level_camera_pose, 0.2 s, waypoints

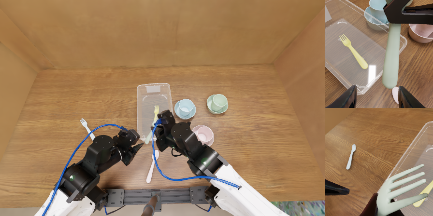R -39 574 183, -69 49 54, 71 31 63, 7. L -105 610 141, 58 60 56, 71 -3 -70, 42. Camera 814, -1 90 43, 100 1 0
R490643296431549554571531563007 L474652285558560556571497430042

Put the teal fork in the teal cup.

R496640293432549554572531562000 L459650288545567559586485451042
